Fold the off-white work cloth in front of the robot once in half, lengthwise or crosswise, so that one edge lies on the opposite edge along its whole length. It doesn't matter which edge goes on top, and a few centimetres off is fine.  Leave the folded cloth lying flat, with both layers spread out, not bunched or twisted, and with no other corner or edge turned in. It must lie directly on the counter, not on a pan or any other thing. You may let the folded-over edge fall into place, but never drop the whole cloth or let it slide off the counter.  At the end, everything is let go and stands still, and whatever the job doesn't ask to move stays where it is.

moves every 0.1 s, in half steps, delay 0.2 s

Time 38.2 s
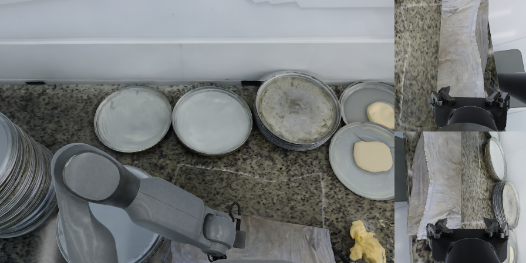C562 R609774278483568571510429570089e602656163 L521770290518598505487507401089e446638306

hold
hold
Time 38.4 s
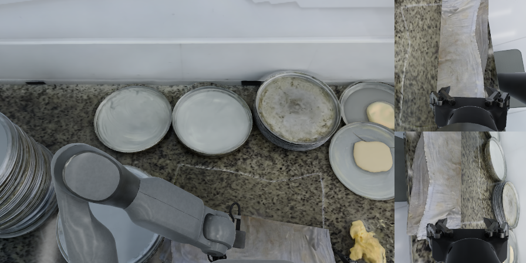C562 R609774278483568571510429570089e602656163 L521770290518598505487507401089e446638306

hold
hold
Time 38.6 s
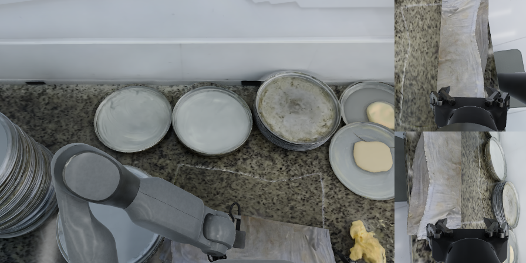C562 R609774278483568571510429570089e602656163 L521770290518598505487507401089e446638306

done
